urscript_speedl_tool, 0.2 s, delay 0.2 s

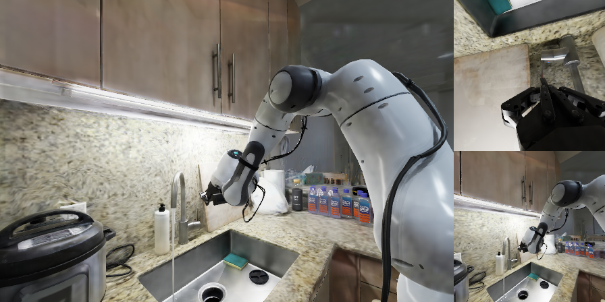R -101 244 883, -40 71 59, -83 0 -56, 0. Camera 427, 0 -1 100, 100 1 0

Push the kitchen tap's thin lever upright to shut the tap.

speedl(in_tool([0.000, 0.000, -0.002, 0.02, -0.02, 0.00]), a=5)
rq_move(254)
